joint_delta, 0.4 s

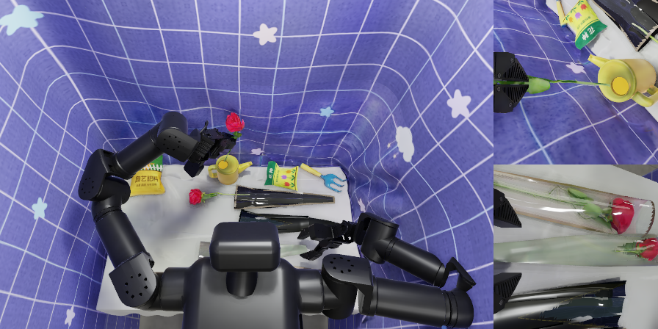R joints -58 -107 93 -145 -25 15 43, 202 -229 68, -3 50 -87, 100 5 0, 59. L joints -95 37 -65 -102 -55 -71 -53, 521 42 328, 60 -40 -70, 69 70 19, 3. Camera -101 -5 1235, 50 -1 -87, 0 -100 1

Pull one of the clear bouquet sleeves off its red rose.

R520572521521520527456501 L549517507471436512533497
